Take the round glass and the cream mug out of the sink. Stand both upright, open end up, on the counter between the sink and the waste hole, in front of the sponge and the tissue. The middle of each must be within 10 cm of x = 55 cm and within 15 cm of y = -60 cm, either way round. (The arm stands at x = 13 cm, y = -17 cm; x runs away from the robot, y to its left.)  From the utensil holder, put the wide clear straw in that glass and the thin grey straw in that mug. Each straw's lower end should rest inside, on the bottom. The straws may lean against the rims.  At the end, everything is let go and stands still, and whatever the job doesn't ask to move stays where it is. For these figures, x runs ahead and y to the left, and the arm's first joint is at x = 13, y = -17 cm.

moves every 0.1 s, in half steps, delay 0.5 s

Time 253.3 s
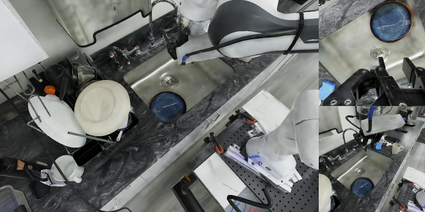C563 R518617347504599512401506484034e627546295

R374510371476484491500
R374518375482488489500
R375524377485490489500
R388528392491496487500
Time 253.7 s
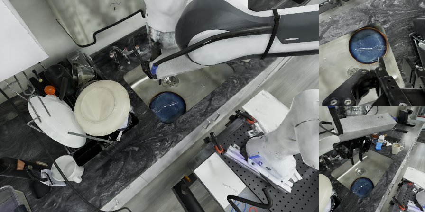C563 R499616327502600496404501471034e614546298

R399528404495500487500
R424524426499504486500
R443518442500506488500
R470510463502508487500
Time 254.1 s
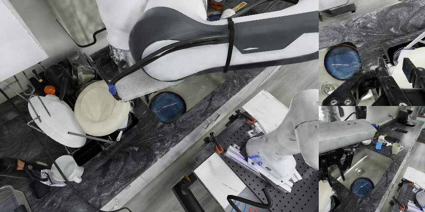C563 R480618309501599485407495463034e598548299

R490504480502508487500
R502500487502508487500
R508500490502506489500
R510502490502506489500
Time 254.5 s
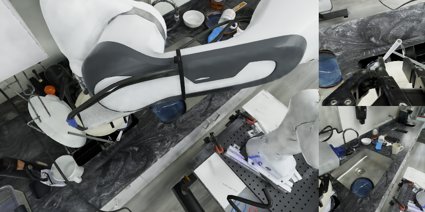C563 R466622297502599483409495460034e586553299

R510504490502506489500
R508504490502506491500
R503504493503504493500
R502504498
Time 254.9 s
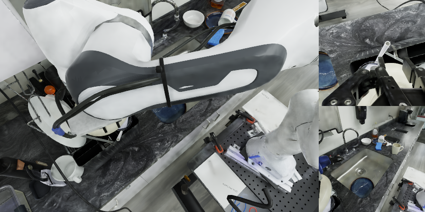C563 R463622296502598483408495460034e582555299

hold
R499500506
R501500506
R501498504
